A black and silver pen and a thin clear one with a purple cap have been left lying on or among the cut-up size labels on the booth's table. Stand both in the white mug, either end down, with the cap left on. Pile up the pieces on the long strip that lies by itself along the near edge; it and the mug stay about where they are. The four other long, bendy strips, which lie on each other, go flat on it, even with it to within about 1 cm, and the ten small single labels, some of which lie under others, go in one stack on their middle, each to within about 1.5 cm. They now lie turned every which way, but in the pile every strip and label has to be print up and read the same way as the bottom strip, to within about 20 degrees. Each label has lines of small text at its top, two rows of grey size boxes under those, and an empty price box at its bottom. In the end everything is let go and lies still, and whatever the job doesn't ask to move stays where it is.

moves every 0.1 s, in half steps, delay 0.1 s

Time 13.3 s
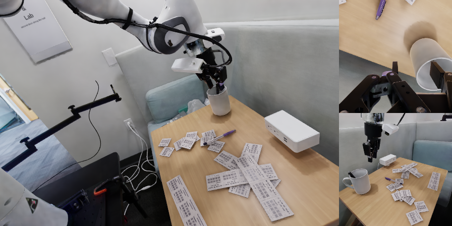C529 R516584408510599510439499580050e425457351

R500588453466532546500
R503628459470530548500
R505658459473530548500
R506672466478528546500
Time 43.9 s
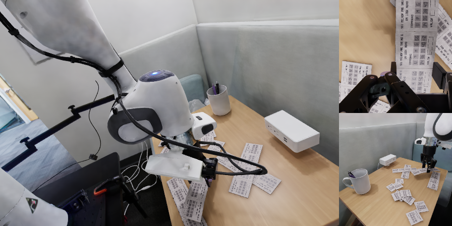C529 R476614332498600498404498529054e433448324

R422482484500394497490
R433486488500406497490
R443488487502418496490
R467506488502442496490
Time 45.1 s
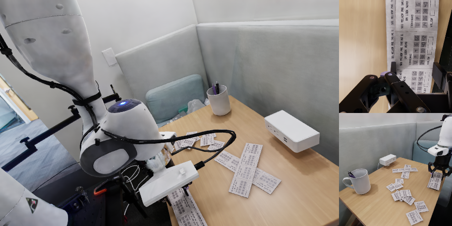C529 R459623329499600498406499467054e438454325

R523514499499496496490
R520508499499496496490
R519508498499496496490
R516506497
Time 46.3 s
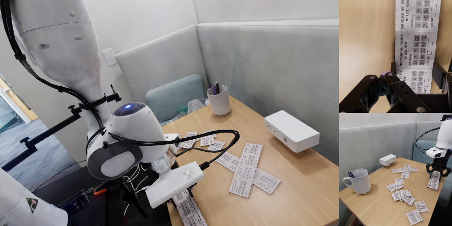C529 R462625329501600497406500465054e440457327

hold
R500496500500500500523
R500494500500500500523
R519478505500510500523
R539460512501520502514
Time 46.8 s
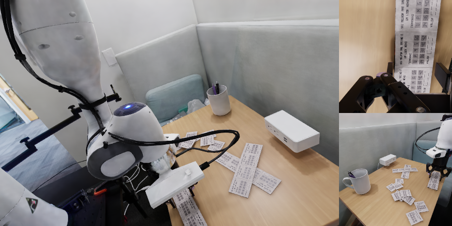C529 R462625329501600497406500465072e439456327

R576444523501540502505
R602432533501554504500
R622442542503566503500
R627456548504570505500
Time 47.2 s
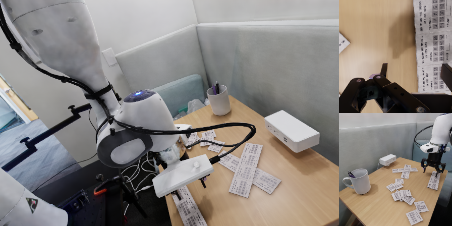C529 R476618332503600497401502485077e437453325

R626476552505572506500
R623494552505572506500
R624518553505574506500
R625542555505574506500
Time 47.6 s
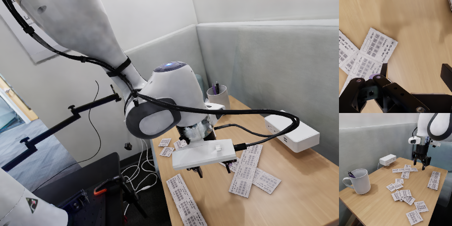C529 R496613338503600498402503519077e438454326

R618562553505568506500
R610576549502562506500
R580574538502546506500
R553568529502534506500
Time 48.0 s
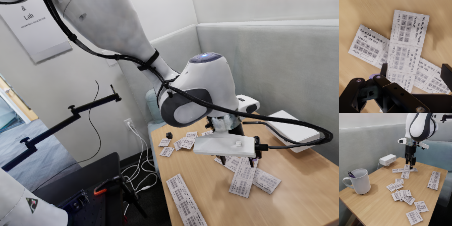C529 R511618343503600499411503545077e443462329

R525552521502520506500
R510536515501514507500
R500520513501510507500
R497510513502508506500
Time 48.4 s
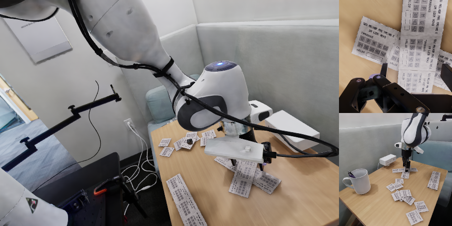C529 R517626344503600499415503553077e447470331

R495504512502506506500
R490504510502506506500
R490504510502506506500
R489504509504506507500
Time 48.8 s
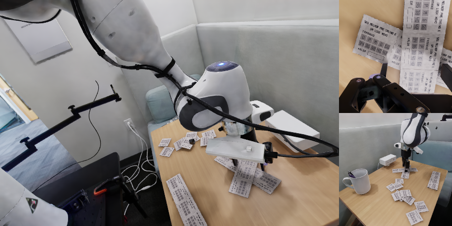C529 R518626345503600499416503554077e447471332

R490504510502504506500
R494504508
R497504505
R498502504
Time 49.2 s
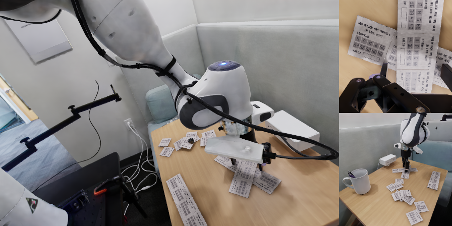C529 R516626346500600500417500555077e447471332

hold
hold
hold
R500500500500500500461
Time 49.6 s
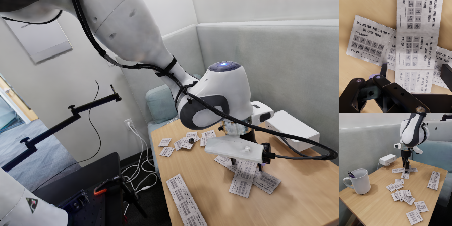C529 R516627346500600500417500555077e447471332

R500500500500500500461
R500500500500500500464
R500500500500500500474
R496504498500500500483
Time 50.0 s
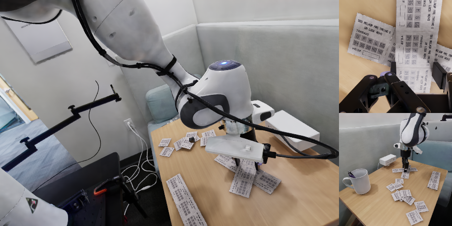C529 R517626346500600500417500555054e447471332

R496504498500500500484
R496504498500500500484
R496504498
R496504498
R496504498
R496504498
R496504498
R496494498
R496484498
R493458498500502500490
R492432496500504500490
R478412492500520500490
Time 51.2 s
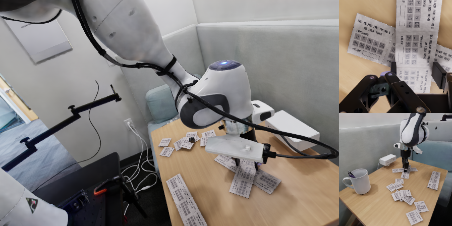C529 R517625346500600500417500555054e446469332

R467398488500536500490
R444408482498562501490
R423426475498580501490
R407446473498594501490
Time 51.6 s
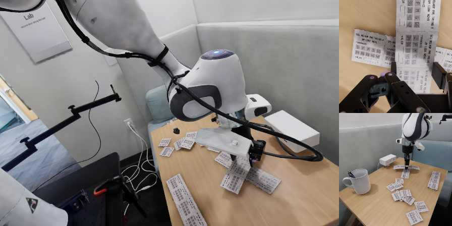C529 R513618345500600500429500571054e443463332

R402460469499602498490
R405466467497606497490
R407468465498608494490
R410466466498608494490
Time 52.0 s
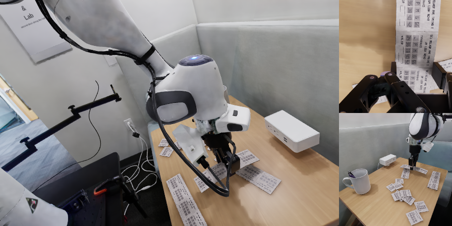C529 R498616341498600500473499596054e437457335

R411464467498608494490
R412464469498608494490
R413464470498608494490
R415466472498608494490
